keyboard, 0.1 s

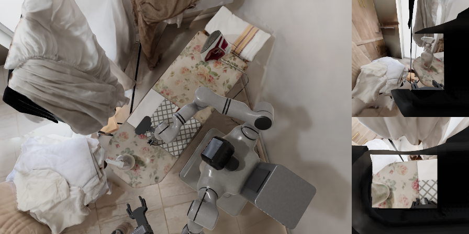R -130 1334 76, -25 97 -4, 57 18 80, 27. L -208 1272 -245, -44 55 71, 84 -2 54, 62. Camera 1408, 0 99 14, 100 0 0

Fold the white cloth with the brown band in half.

-
